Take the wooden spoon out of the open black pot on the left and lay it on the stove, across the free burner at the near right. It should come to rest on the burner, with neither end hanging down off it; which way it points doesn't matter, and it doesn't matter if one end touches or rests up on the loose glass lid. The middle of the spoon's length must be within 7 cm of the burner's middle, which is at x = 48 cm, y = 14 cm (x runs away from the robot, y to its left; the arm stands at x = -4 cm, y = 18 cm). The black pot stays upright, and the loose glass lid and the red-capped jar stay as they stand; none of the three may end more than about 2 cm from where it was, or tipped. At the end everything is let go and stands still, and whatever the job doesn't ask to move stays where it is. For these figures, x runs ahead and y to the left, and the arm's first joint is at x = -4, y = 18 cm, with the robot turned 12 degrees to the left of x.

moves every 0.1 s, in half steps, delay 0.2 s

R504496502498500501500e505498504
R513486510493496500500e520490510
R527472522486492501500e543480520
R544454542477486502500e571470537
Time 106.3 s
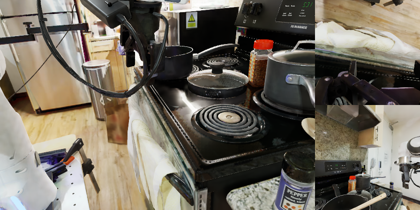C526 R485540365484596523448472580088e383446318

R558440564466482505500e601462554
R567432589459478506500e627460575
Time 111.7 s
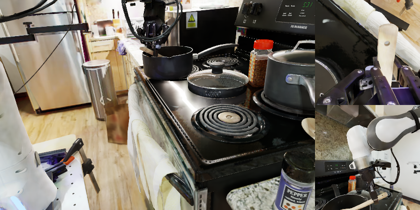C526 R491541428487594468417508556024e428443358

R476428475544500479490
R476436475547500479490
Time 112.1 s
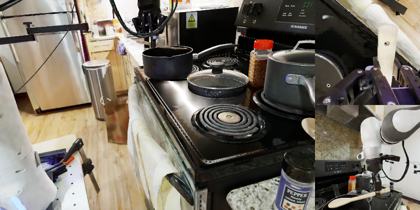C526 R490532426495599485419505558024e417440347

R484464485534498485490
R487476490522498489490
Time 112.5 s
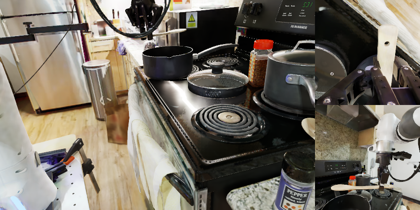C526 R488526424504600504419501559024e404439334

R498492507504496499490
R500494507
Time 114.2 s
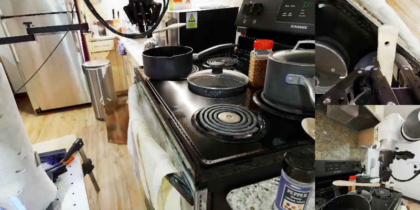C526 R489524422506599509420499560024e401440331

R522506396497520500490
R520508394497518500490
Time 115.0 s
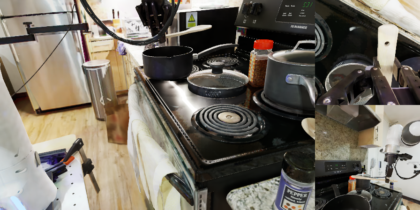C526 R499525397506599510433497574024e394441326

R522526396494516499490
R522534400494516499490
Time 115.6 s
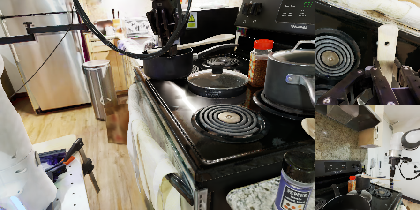C526 R505530376506600508444496583024e392442324

R525564421495510496490
R526572425495510496490
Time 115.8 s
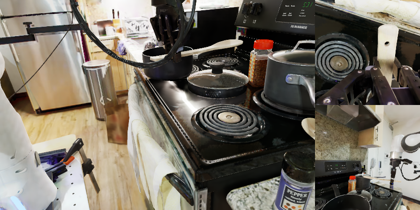C526 R507533370506599508447497585024e392442324

R526580428493508498490
R525586434493506498490
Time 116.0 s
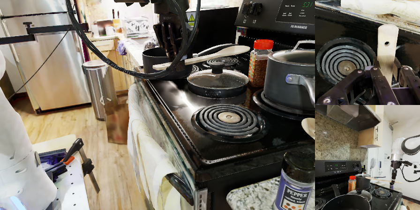C526 R508537365507599508450496587024e392442324

R523588438493506498490
R522592443493504498490
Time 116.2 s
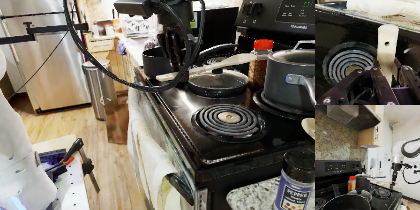C526 R510542360507599508453497588024e394441325

R519594446494504499490
R516594455493502500490
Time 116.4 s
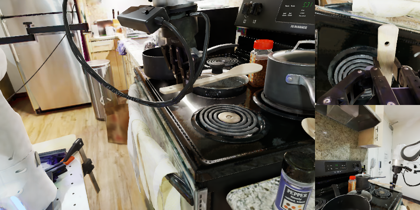C526 R511548356508599508454497589024e396441326

R514594462493500500490
R511582474494500499490
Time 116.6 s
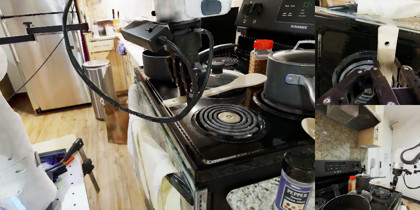C526 R513554352508599508456497590024e400440327

R507572482494498499490
R503550490
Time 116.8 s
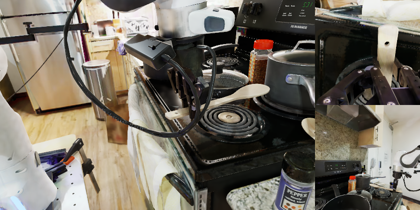C526 R514560350508599507457497590024e404439328

R502532496
R500518497497498500540
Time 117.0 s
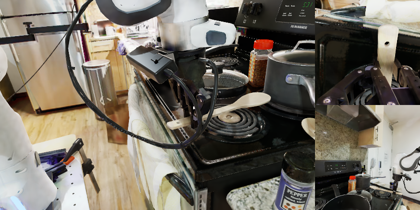C526 R514564349508600506457498590024e408439329

R500510500499498498540
R500496500499498498540
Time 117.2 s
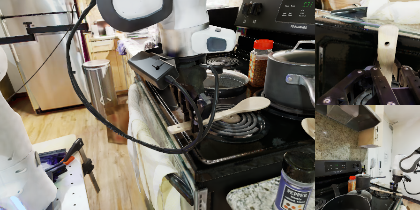C526 R514566349508600505457498590024e409439330

R499482498499498498540
R499446498499498498540
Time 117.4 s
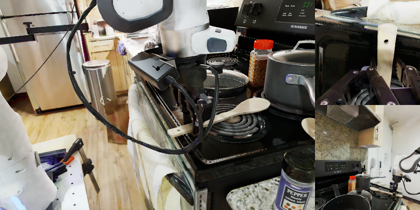C526 R514566349508600505457498590039e409439330

R497410500497498500536
R493382498497498500526
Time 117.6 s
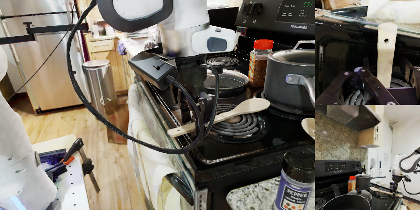C526 R515566349508600506457499590057e409439330

R490368497497500500517
R487390492496500501508
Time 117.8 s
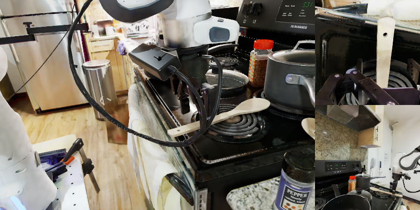C526 R516560349508599506456498590076e406439329

R486416491
R486454491494502502500
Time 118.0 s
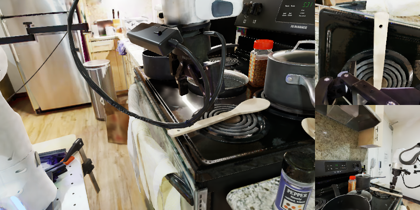C526 R516551350509599507455497589089e401440327

R487480490492504503500
R488496491492504503500
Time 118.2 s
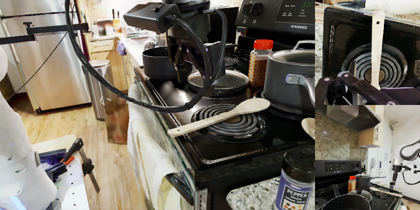C526 R516544350510599508455497589089e397441325

R490500490492504503500
R490500490492504503500
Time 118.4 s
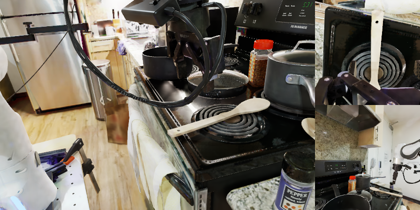C526 R515543350510599508455497589089e396441325

R490500490492504503500
R492498493492502503500
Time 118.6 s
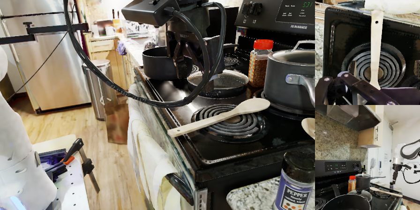C526 R515543350510599508455497589089e396441325

R496498495
R498496497
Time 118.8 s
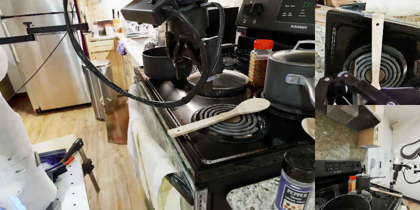C526 R515543349509599506456498590089e396441325

hold
hold
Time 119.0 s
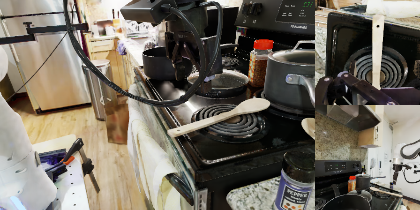C526 R514543349508600505456499590089e396441326

hold
hold
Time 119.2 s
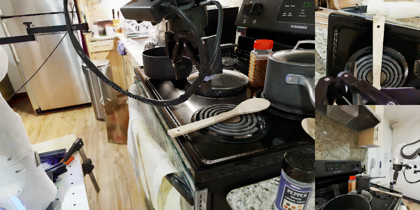C526 R514543348508600504456500590089e396441326

hold
hold
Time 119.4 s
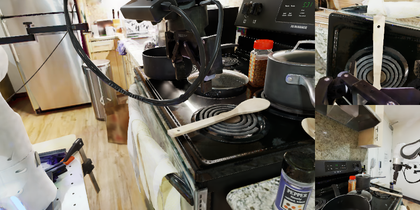C526 R514543348508600504456500590089e396441326

hold
hold
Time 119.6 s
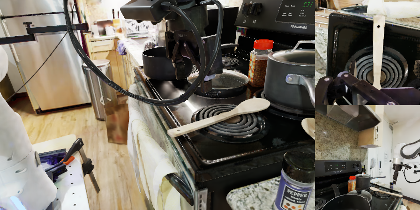C526 R514543348508600504456500590089e396441326

hold
hold
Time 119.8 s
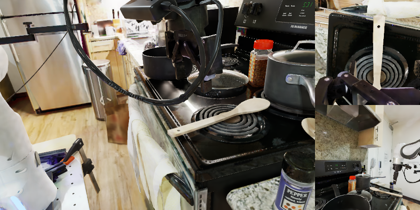C526 R514542348508600504456500590089e396441326

hold
hold
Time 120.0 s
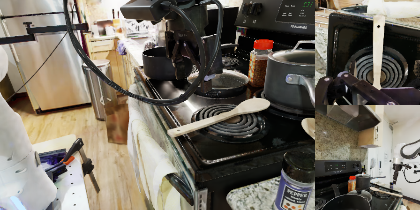C526 R514542348508600504456500590089e396441326

hold
hold
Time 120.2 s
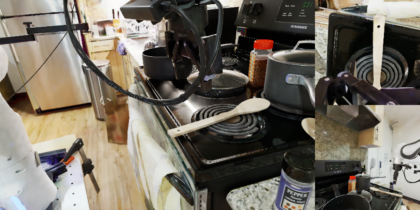C526 R514542348508600504456500590089e396441326

hold
hold
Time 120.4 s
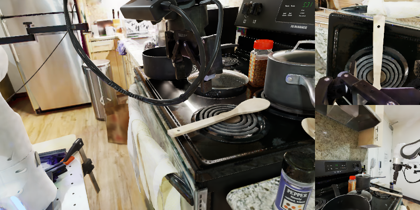C526 R514542348508600504456500590089e396441326

done
